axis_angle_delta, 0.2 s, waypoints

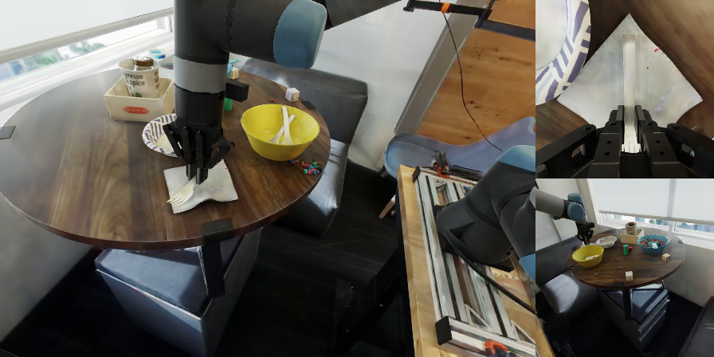R 584 201 37, 2 17 -99, -100 7 -1, 10. Camera 379 510 357, 17 -73 -67, -94 -32 11

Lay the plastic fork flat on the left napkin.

position: 0.0 -0.1 -0.6; rotation: -0.27 0.93 -0.27 0.5; gripper: 0.3
